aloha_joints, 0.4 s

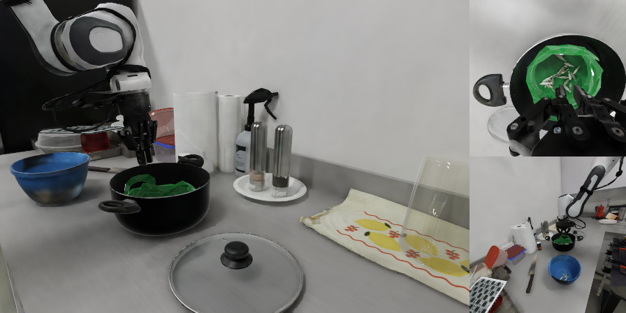R joints 16 21 -10 -127 -9 152 76, 566 43 151, 7 -9 -99, 88 47 2, 21. Camera 239 -596 368, 68 68 -29, 71 -70 2
[0.271, 0.367, -0.175, -2.223, -0.154, 2.645, 1.331, 0.24]

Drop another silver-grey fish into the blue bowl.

[0.219, 0.500, -0.195, -2.100, -0.158, 2.646, 1.290, 0.23]
